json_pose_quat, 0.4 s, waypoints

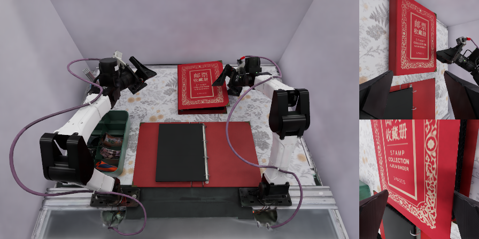R 513 -171 97, 53 57 -63, -2 -74 -67, 92. L 439 169 251, 79 -47 -39, 2 -62 79, 80. Camera -128 21 852, 52 2 -86, 0 -100 -2
{"right": {"position": [0.513, -0.171, 0.097], "rotation": [0.346, -0.897, 0.107, -0.255], "gripper": 0.092}, "left": {"position": [0.439, 0.169, 0.251], "rotation": [0.389, 0.810, 0.200, 0.391], "gripper": 0.080}}

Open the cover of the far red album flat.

{"right": {"position": [0.513, -0.117, 0.196], "rotation": [0.357, -0.870, 0.132, -0.313], "gripper": 0.093}, "left": {"position": [0.436, 0.170, 0.249], "rotation": [0.385, 0.813, 0.198, 0.390]}}
